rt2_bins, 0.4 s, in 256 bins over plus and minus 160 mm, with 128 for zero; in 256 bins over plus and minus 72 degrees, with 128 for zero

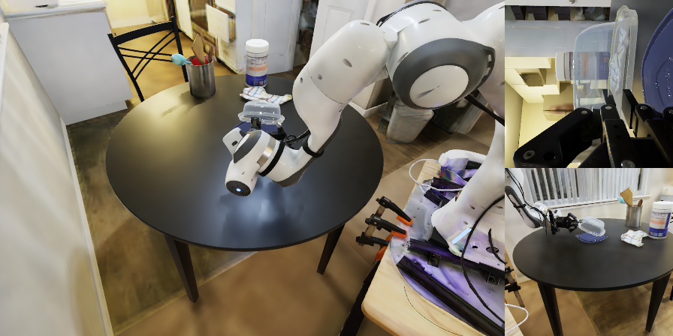R 672 30 99, 46 -89 -5, -3 4 -100, 14. Camera 208 678 631, 43 -58 -69, -79 -61 2

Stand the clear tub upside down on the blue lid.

0 128 128 128 128 128 128 255
